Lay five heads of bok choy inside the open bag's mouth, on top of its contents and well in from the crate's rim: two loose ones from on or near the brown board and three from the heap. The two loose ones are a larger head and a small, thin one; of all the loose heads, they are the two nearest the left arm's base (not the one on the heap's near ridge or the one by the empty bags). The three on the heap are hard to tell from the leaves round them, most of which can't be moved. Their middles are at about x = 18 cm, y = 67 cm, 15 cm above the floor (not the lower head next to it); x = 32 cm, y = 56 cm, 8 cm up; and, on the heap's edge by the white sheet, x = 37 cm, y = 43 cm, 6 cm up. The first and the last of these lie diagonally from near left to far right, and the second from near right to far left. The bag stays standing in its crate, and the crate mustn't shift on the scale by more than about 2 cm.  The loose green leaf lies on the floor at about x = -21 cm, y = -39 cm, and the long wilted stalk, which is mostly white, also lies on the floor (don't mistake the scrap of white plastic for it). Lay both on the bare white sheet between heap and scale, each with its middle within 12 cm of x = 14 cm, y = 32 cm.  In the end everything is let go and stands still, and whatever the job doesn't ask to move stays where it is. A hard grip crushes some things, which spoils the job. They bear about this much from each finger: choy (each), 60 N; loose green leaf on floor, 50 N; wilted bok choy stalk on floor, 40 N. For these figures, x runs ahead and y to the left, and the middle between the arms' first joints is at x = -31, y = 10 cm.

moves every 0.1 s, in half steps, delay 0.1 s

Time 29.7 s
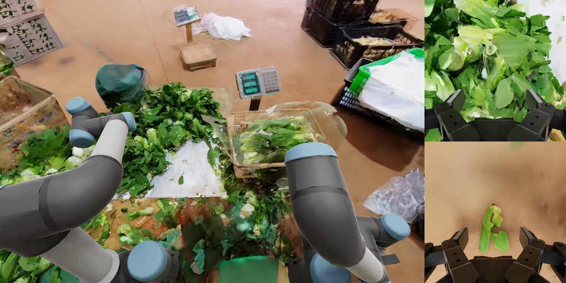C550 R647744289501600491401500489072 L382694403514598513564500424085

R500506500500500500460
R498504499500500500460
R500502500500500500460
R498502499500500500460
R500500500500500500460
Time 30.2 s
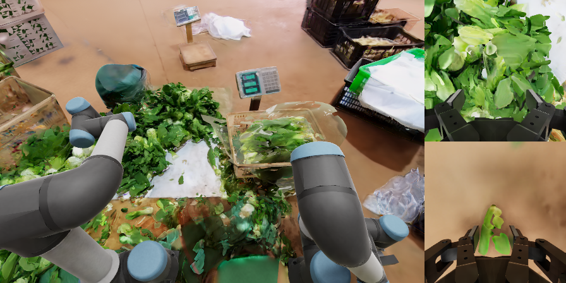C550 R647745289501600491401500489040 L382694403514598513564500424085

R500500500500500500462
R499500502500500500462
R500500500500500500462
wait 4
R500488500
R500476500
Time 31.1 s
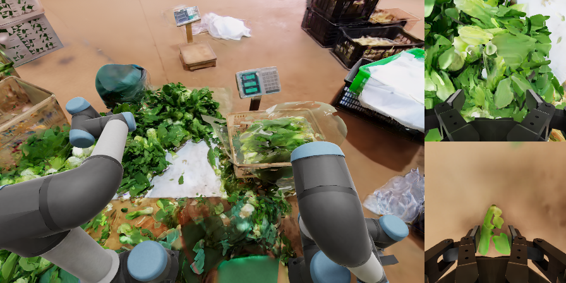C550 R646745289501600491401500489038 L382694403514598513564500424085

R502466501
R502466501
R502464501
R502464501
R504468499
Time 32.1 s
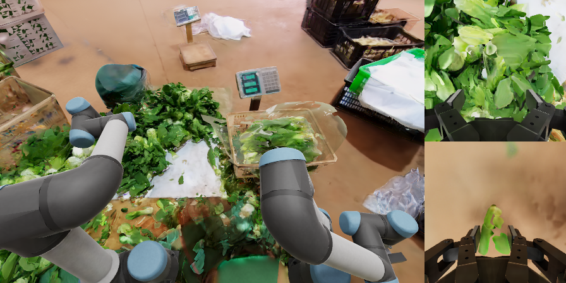C550 R646735289501600491401500489038 L382694403514598513564500424085

hold
R503496503
R504490509500496500490
R507482521500492500490
R508472531500488500490
R510460546498484501490
R507450558498480501490
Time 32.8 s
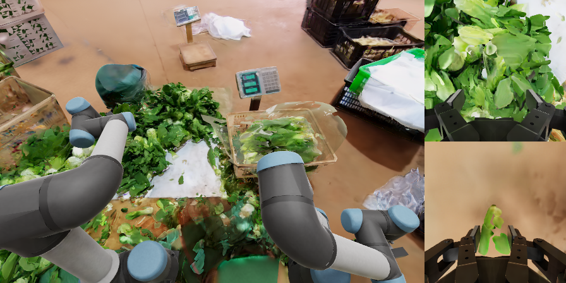C550 R648732293501600491401500484038 L382694403514598513564500424085

R504440571498474501490
R497434582500472500490
R489424594498470499490
R476418603498468499490
R464410610498464499490
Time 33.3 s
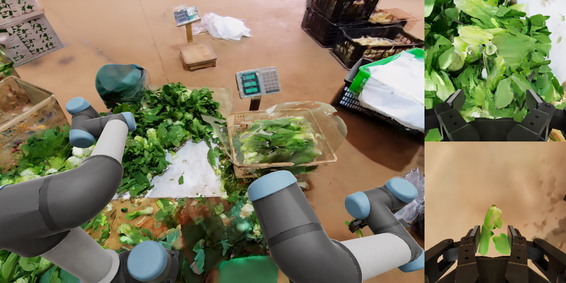C550 R647717311503599490407499464038 L382694403514598513564500424085

R447406614498462499490
R429400618498462499490
R409396616498462499490
R392392610498460499490
R374392599499458498490
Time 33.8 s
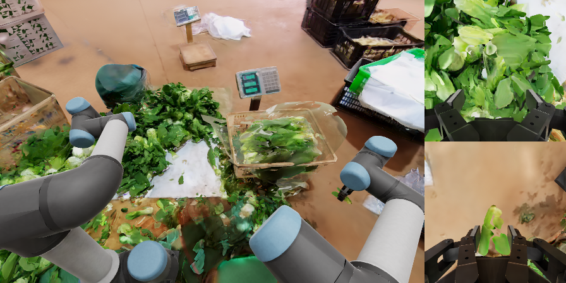C550 R632695337506599490421499438038 L382694403514598513564500424085

R359390584499458498490
R349390569499460498490
R339392552499460498490
R336394532499460498490
R335398513499462498490
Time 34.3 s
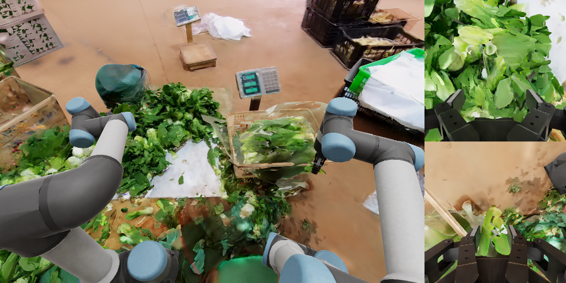C550 R599670353511599492445499416038 L382694403514598513564500424085

R342402495499464498490
R350408480501466496490
R362414467501468496490
R374422460501470496490
R388432453501472498490
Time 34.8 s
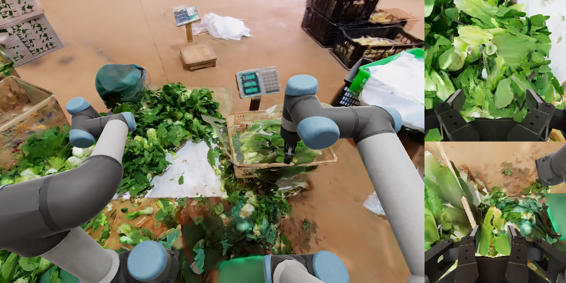C550 R565648350515599496470500404038 L382694403514598513564500424085

R405440452501476498490
R423450454501480498490
R440458461501484498490
R456470470500488500490
R474482481500494500490
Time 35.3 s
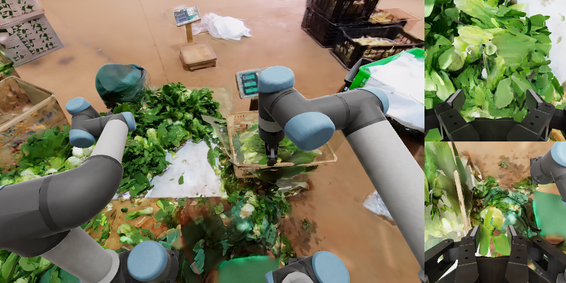C550 R546636340517599499487501401038 L382694403514598513564500424085

R488494492
R496500499
hold
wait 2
R491508512
R467530547500496500490
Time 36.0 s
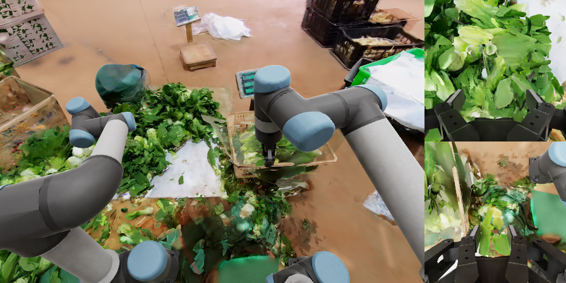C550 R543635339517599499489501401038 L382694403514598513564500424085

R430568591501492498490
R389614628501488498490
R356660643501488496490
R330704639499486496490
R386644583499492498490
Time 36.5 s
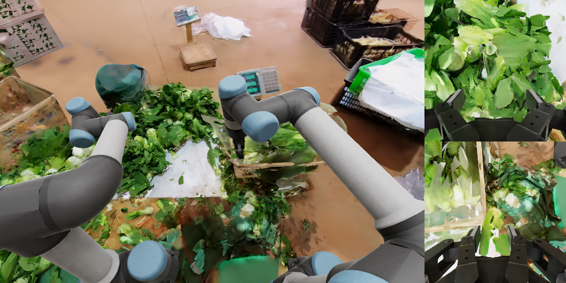C550 R522657363518598501496502400038 L382694403514598513564500424085

R379664565499490498490
R364698552501488496490
R379678542501490496490
R394678517501490496490
R396692501499490498490
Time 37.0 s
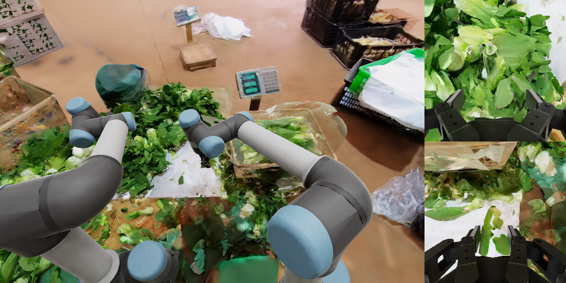C550 R493696377520598503504502400038 L382694403514598513564500424085

R374742491499488496490
R410690480499492498490
R447622480501494498490
R478558488
R496518493
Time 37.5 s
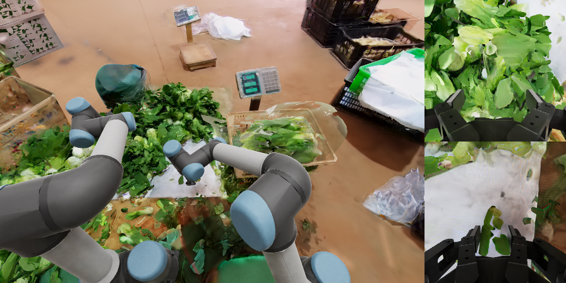C550 R473734376522598505511503401038 L382694403514598513564500424085

R503506497
R503504497
R502504499
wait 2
R500512500
R500524500
R500530500
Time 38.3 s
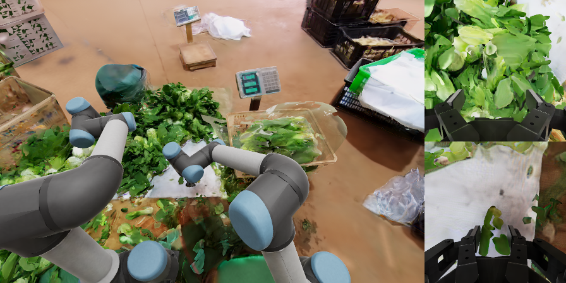C550 R473737375522597505511502401038 L382694403514598513564500424085

R501524498
R500520500
R500516500
R500512500
R501506498500500500523
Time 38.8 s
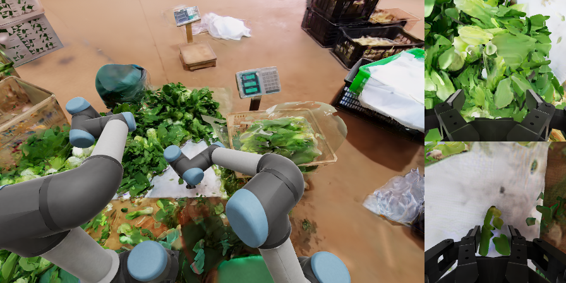C550 R473741375522597505511502401038 L382694403514598513564500424085

R500504500500500500523
R500502500500500500523
R500502500500500500517
R500500500500500500506
hold
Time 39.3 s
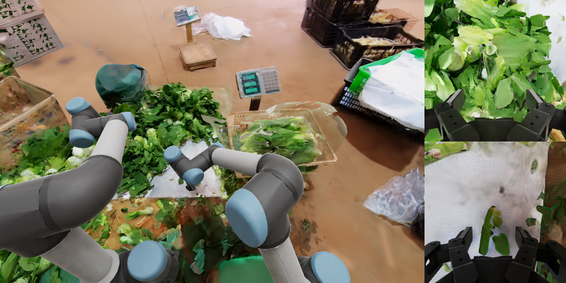C550 R473742375522597505511502401061 L382694403514598513564500424085

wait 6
R500488500
R500476500
R500466500
R499462502
R497468503
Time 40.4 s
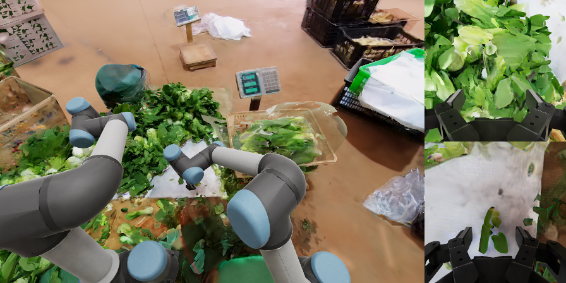C550 R473739375523597504511502401061 L382694403514598513564500424085

R497466503502500501524
R497464503502500501524
R497464503501500502523
R497476503501500502511
R497486503
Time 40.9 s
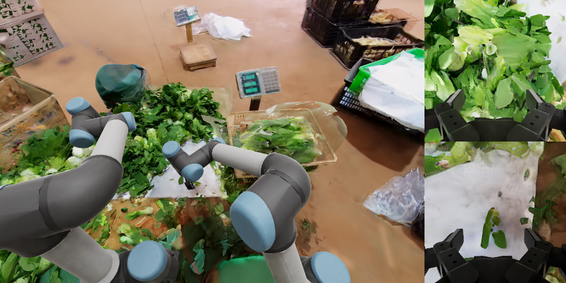C550 R473734375523597504511502401085 L382694403514598513564500424085

R499490504
R497492503
R497492503
R498494501
R500496500
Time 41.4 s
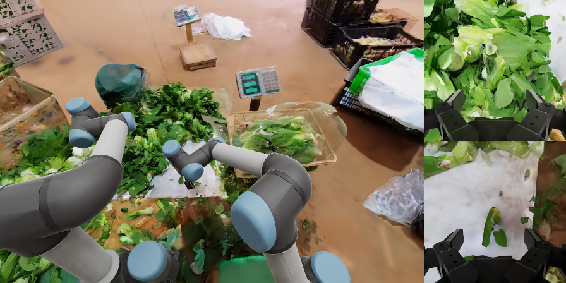C550 R473733375522597505511502401085 L382694403514598513564500424085

hold
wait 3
R505494497
R522478487499502502500
R549456474499506504500
R576436456498508506500
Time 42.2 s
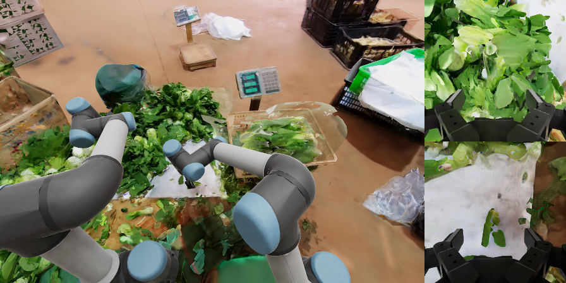C550 R475730374521598505511502401085 L382694403514598513564500424085

R597424439498510506500
R615420419498512508500
R628426400497514510500
R635436383499516512500
R636452371499516512500
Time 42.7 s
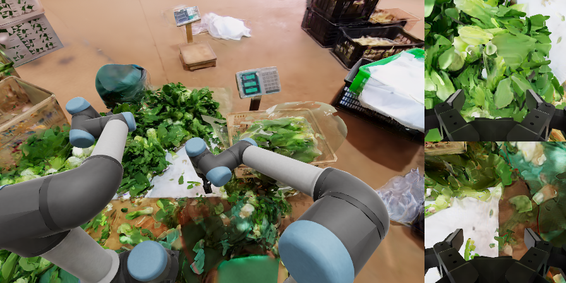C550 R499713357515599502501502400085 L382694403514598513564500424085

R633472362499516510500
R625494358499514510500
R613514357499514510500
R599532363499514512500
R583544377499514510500
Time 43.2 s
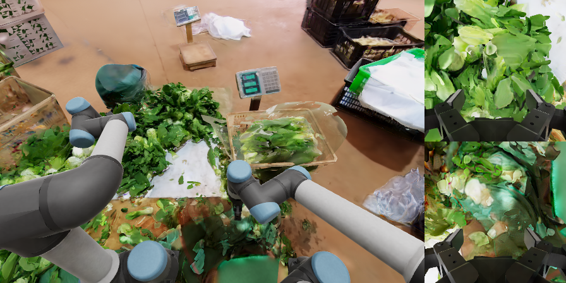C550 R527709325506600501490501401085 L382694403514598513564500424085

R568552394500512508500
R550550414498510506500
R534544437498506506500
R521530460
R511516482
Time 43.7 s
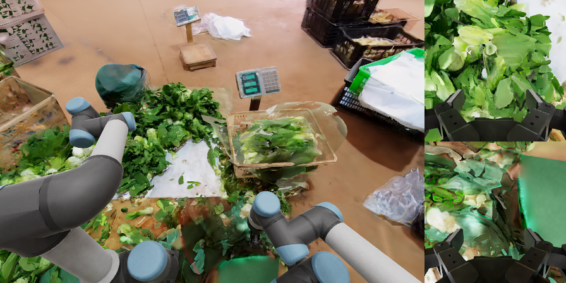C550 R540719304500600500482500402085 L382694403514598513564500424085

R503506495
R501504498
R501504498
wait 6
L500512500500500500490
L500524500500500500490
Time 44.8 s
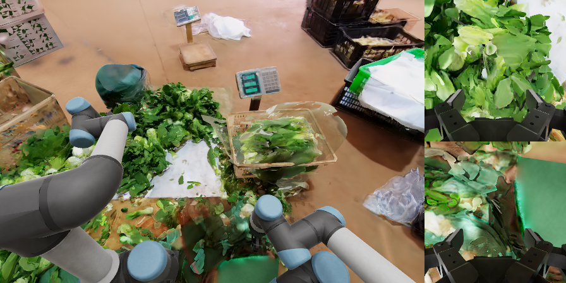C550 R540720303500600500482500402085 L382694403514598513564500424085

L498532499500500500491
L498534499
L499534498
L502534501
L504534501
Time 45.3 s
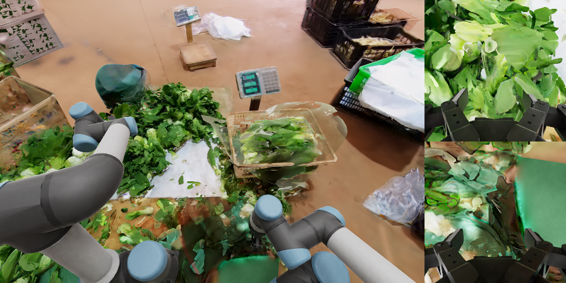C550 R540720303500600500482500402085 L382701403514598513564501424075

L505536503
L505536503
L505526503
L505520503
L506518502
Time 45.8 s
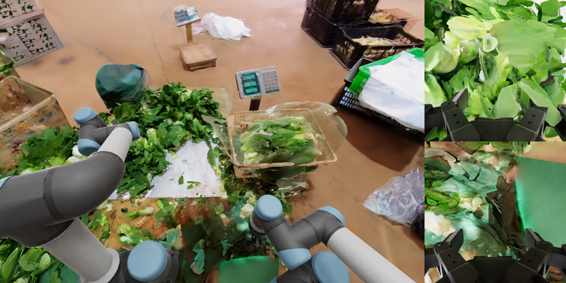C550 R540720303500600500482500402085 L383707404514598513565501424075

L503518503
L504516501
L504510501498500499460
L504506501498500499460
L502502501500500500460
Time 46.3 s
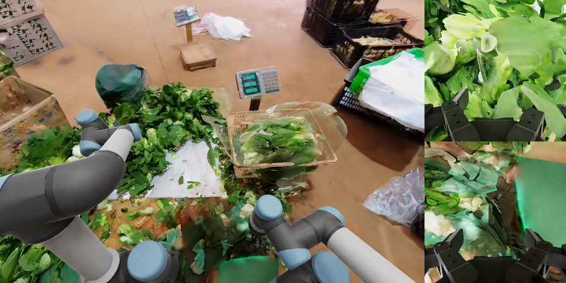C550 R540720303500600500482500402085 L383710404515598512565500424067

L501502502500500500460
L501502502500500500460
L501502502500500500460
L502500501500500500460
L502500501500500500460
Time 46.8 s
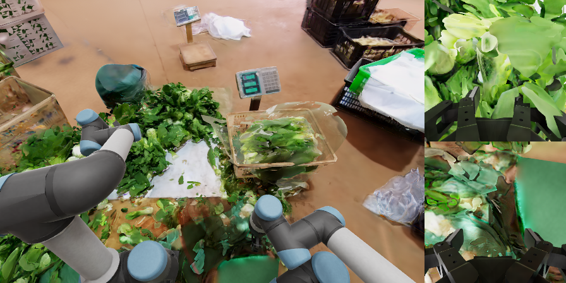C550 R540720303500600500482500402085 L383710404515598512565500424043

hold
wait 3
L501490502
L502478501
L502466501
L500462500
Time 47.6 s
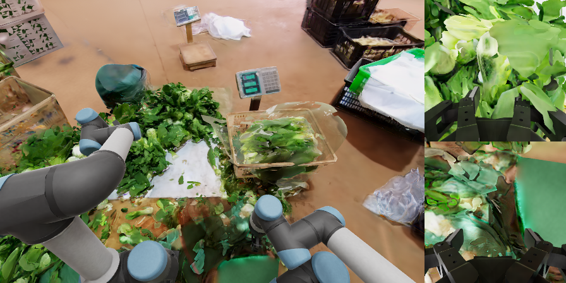C550 R540720303500600500482500402085 L383708404515598512565500424042

L499462502
L499462502
L499466502
L499476502
L500488500
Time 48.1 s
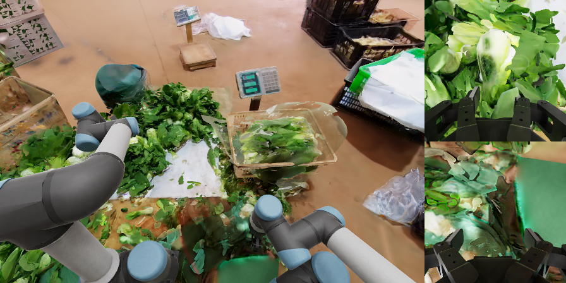C550 R540720303500600500482500402085 L383701404515598512565499424042

L500492500
L500494500
L500494500
L500494500
L500496500
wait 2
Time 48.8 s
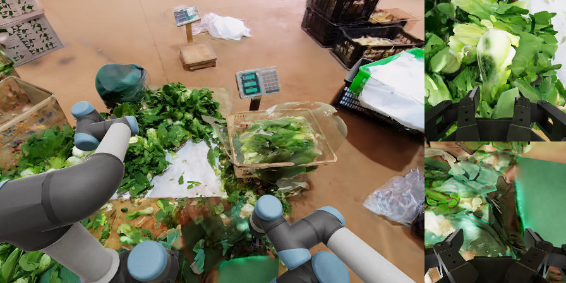C550 R540720303500600500482500402085 L383700404515598512565500424042

hold
L510492511500504500490
L541476540502516501490
L590452580502532501490
L645430614503550503490
L698410628503562503490
L746394626503574503490
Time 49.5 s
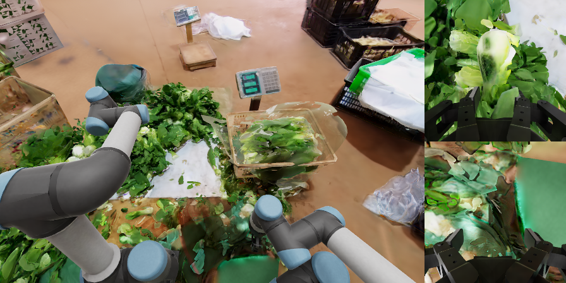C550 R540720303500600500482500402085 L402690419516598511547502411042

L786382608503580503490
L694424563501554502490
L709422540503554503490
L741412519503562503490
L714422514504556501490
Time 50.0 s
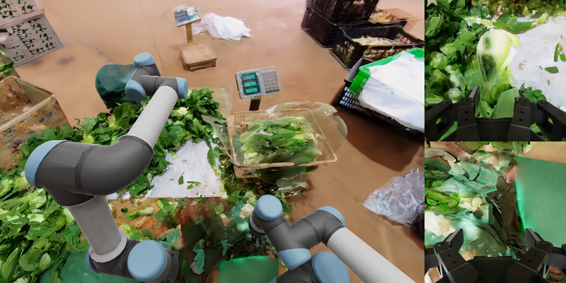C550 R540720303500600500482500402085 L454667437518598505498505400042

L704428487502554501490
L715422465502556501490
L691430469501548502490
L659444456501542502490
L647448446501540502490
